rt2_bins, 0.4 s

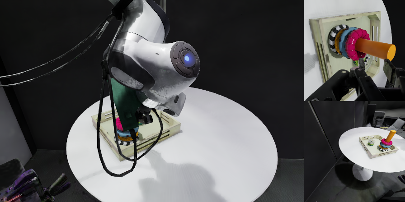R 524 -34 210, 18 71 -69, 19 66 73, 36. Camera 183 -475 548, 61 63 -49, 72 -70 -1

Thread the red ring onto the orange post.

0 128 128 128 128 128 128 150
